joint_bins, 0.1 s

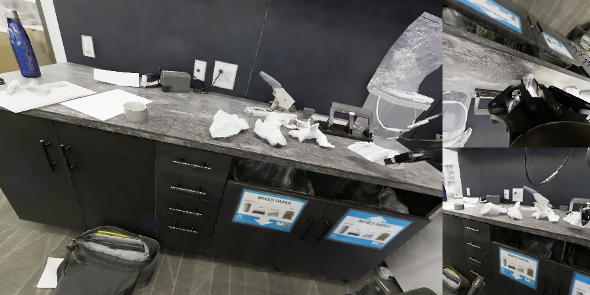R joints -26 32 -21 -111 79 138 -115, 532 -425 69, 61 11 -78, -15 99 2, 28. Camera 122 342 365, 81 -25 -53, -18 -97 18

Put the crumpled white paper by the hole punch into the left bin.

128 128 128 128 128 128 128 0
